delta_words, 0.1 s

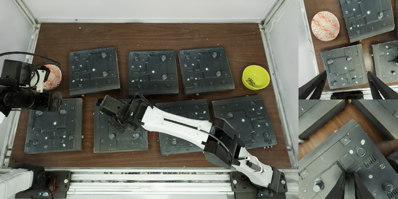R -121 813 233, -35 91 23, 54 0 84, 17. L -355 699 267, 4 95 32, 99 0 -14, 88. Camera 861, 0 93 36, 100 0 0

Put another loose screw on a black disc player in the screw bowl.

R right 2 up 1 near 1 tipnear 1 tipright 1 close 17 L right 0 tipaway 0 open 1
